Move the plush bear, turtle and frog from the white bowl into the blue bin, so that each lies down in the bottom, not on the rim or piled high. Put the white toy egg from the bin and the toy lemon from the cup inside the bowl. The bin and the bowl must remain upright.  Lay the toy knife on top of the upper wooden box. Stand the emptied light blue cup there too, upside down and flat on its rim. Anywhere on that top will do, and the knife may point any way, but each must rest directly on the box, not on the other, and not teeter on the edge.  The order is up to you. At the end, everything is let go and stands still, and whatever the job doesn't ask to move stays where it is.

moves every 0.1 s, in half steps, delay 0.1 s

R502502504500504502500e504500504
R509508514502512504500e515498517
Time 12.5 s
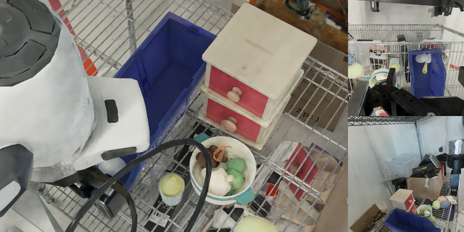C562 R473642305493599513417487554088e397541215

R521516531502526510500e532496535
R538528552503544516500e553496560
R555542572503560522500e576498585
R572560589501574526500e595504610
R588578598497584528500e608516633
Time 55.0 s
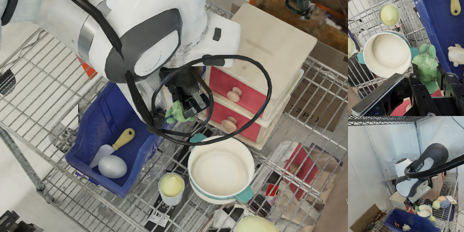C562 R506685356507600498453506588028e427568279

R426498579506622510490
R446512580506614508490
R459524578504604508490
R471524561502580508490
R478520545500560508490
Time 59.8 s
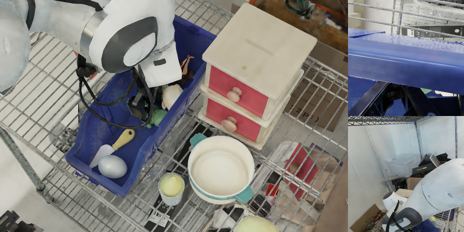C562 R491725374499599485543514589048e426605300

R498496494
R498496494
R498496494
R500496494
R500496496
R502498496
hold
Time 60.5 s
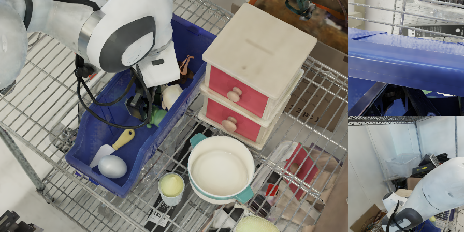C562 R491725374499599484543515589048e425604300

hold
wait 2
R500492500498500500500
R500484498
R494460494496500502500
R488438491
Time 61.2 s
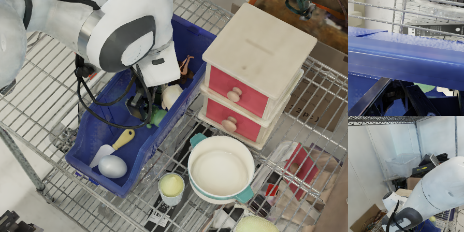C562 R491724374500599484543514589048e425603299

R486388493506500504500
R484348495516500505500
R464342460524500505500
R443352425528496507500
R425418381520494511500
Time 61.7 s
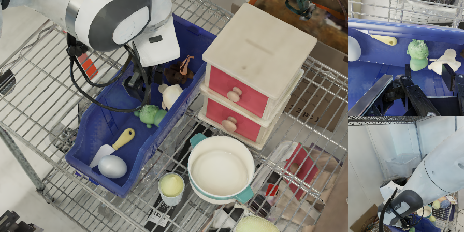C562 R492704374502600492544507590048e421589295

R412478352509492514500
R418522352501492514500
R430540369499492514500
R450534408500494510505
R468522443502496508505
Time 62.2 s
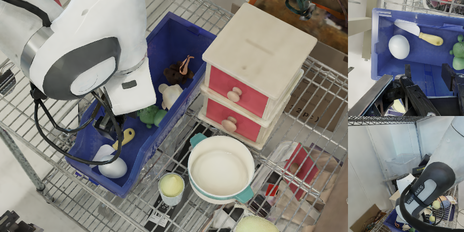C562 R480701350496600493541508591049e415568283

R483504477504496506500
R494494500506498504500
R501488512508498502500
R503488516508498502500
R505488516508498502500
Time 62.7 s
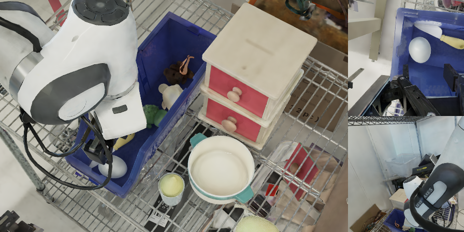C562 R476704343495599491540510591053e414565281

R505490516508498502500
R507492512506498502500
R508494508
R506498504
R506500504
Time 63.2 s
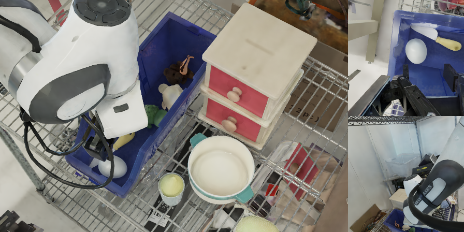C562 R476702345494600494539508592053e414565280

R504500504
R504500504
hold
hold
hold
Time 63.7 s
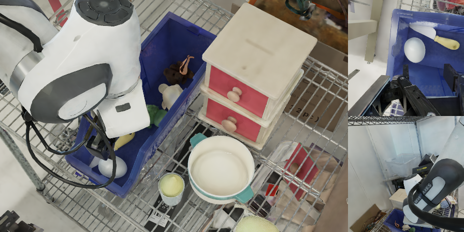C562 R477702345494600495539507592053e415565280

R498504500
R498504500
R498504500
R498504500
R500512500
R500520504498496502500
R498542502492472510500
R496562500485448515500
R494572496481434517500
R498576494479430515500
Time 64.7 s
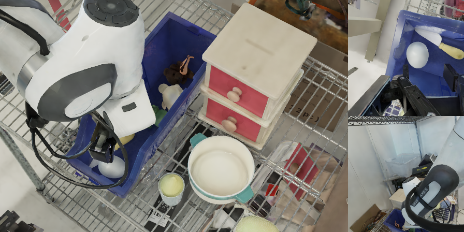C562 R475707345489599490524512596053e416568283

R498568494482444509500
R498560496486460505500
R498550498492476502500
R498544498494488500500
R502538498496496498500
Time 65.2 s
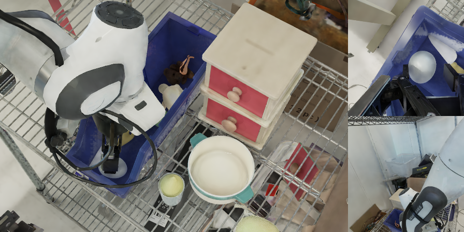C562 R472719344487597479496521598053e420578290

R506536502
R510530504500500494500
R512526509502502494500
R512518509502502494500
R510510508502502494500
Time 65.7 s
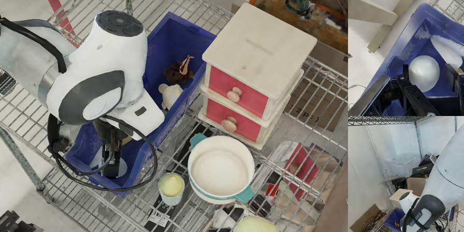C562 R472724343487596477494522597053e420581292

R510506508502502494500
R508504508
R508504506
R508506506
R506506504502502496460
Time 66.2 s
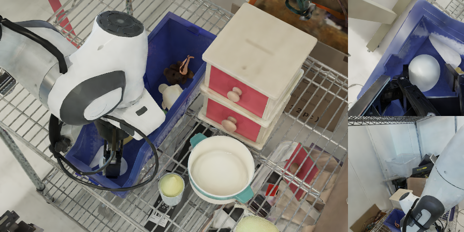C562 R473725344487597478494522597053e421582292

R502504500500502498460
R500502500500502498460
R500502498500502498460
R500502498500500500460
R500502498500500500460
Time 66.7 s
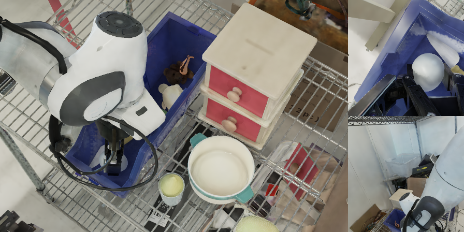C562 R473725345488597479496521598043e421582292

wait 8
R504486498
R508472498
R512446499
R516420499
R510388500
R502364496
R492334494
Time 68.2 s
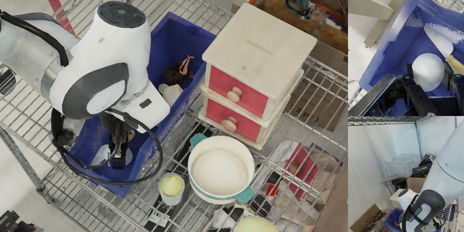C562 R476718346490598480496519598043e421578290

R486314489
R523320483502504502490
R561334475508508500490
R610398463512512501490
R644456456516514501490
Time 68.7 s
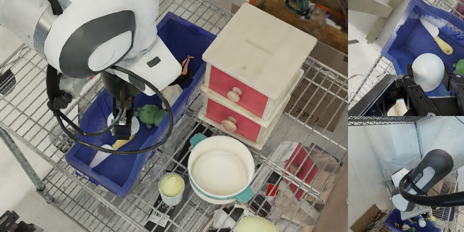C562 R481693349491598484498516599043e419567281

R654516461518512503490
R657554473520510503490
R637570490520508501490
R618574505518504501490
R581556518514500501490
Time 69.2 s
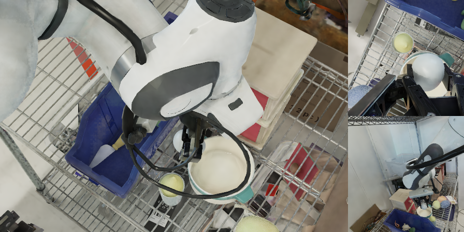C562 R512693339492600497511504599043e432570278

R555536522510498502490
R529514525508496502490
R513498527508494502490
R503490524506494502490
R499488520506494502490
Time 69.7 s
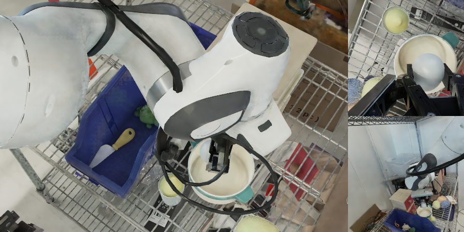C562 R521700339492600500513501599043e438578280

R497490516506494502490
R495492512504494504490
R496494510502494504490
R498496504
R496498500
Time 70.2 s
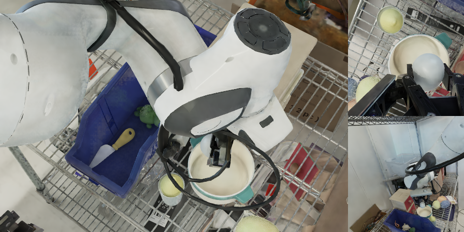C562 R522699341492600503511498599043e438578281

R498500498
R500500496
R500500494
R502500496
hold
